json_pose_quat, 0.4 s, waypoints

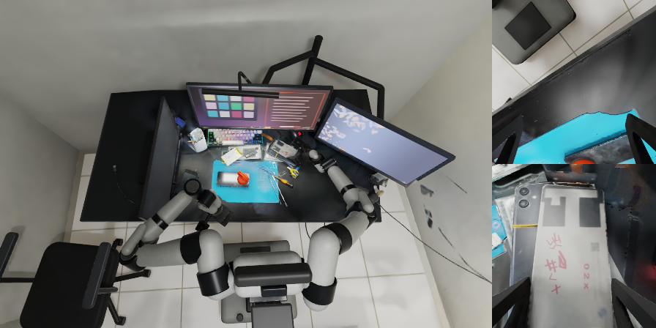R 560 -200 29, 44 58 -69, 80 -60 1, 69. L 247 178 124, -1 1 -100, 60 80 1, 89. Camera 15 57 1248, 38 -1 -93, -5 -100 -1
{"right": {"position": [0.560, -0.200, 0.029], "rotation": [0.175, -0.820, -0.414, -0.356], "gripper": 0.069}, "left": {"position": [0.247, 0.178, 0.124], "rotation": [0.007, -0.316, -0.949, -0.005], "gripper": 0.089}}

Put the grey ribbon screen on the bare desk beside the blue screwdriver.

{"right": {"position": [0.561, -0.199, 0.068], "rotation": [0.176, -0.818, -0.417, -0.356], "gripper": 0.064}}
